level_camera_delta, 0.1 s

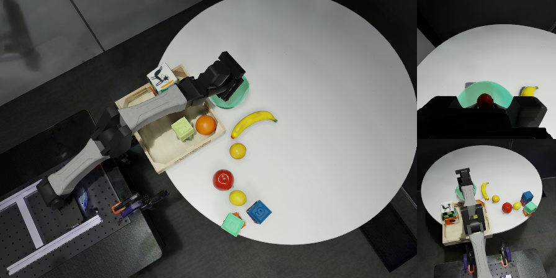R 69 1044 450, 60 63 49, 63 0 -78, 39. Camera 1123, -1 97 24, 100 1 0

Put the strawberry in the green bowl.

R501518496499501500495
